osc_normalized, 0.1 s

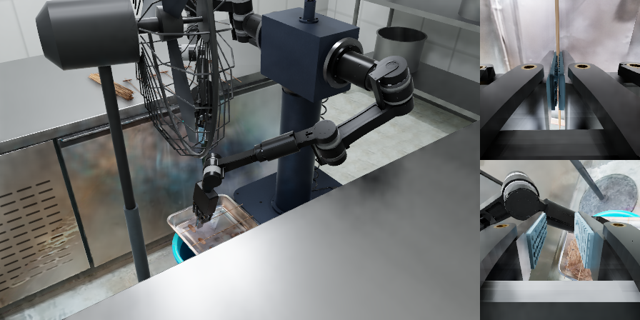R 418 -31 741, 40 68 -61, 30 -73 -61, 27. L 476 1 388, 8 -25 -97, -5 97 -25, 1. Camera 1024 1099 1522, -46 -69 -56, -83 56 0

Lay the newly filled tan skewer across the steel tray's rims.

[0.000, 0.000, 0.000, 0.000, 0.000, 0.000, 0.29, -0.002, -0.003, -0.002, 0.000, 0.000, 0.000, 1.00]
